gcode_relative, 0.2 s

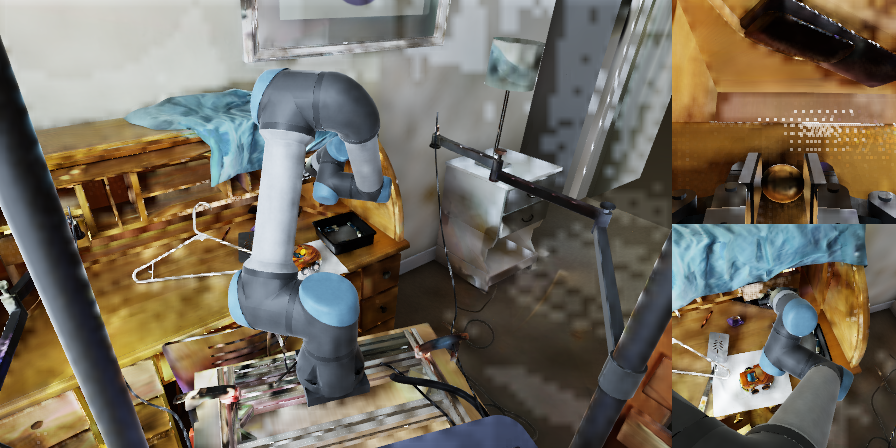R 709 -95 201, 75 25 -61, -31 95 0, 22. Camera -622 163 816, 83 -23 -51, -27 -96 0

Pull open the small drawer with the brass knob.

G91 G1 X-9.3 Y-3.1 Z0.2 A0.0 B0.0 C0.0 S0.2
